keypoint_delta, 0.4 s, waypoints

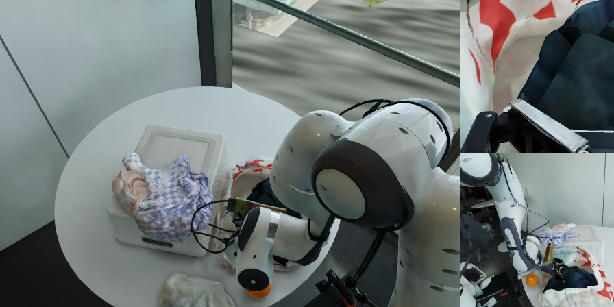R 87 921 553, 10 54 84, 97 13 -20, 88. Camera 969, 0 76 65, 100 0 0

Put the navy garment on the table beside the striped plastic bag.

R509480493504503501505496500
